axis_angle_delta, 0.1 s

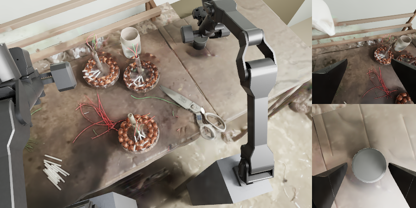R 545 -292 43, 36 -2 -93, -8 -100 0, 82. L 357 258 287, 78 1 -63, 0 -100 -1, 86. Camera -15 56 763, 41 -11 -91, -28 -96 0

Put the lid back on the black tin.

right position: -0.1 0.0 0.7; rotation: 0.11 -0.99 -0.12 0.4; gripper: 8.2
left position: 0.0 0.0 0.0; rotation: 0.40 -0.56 0.72 0.1
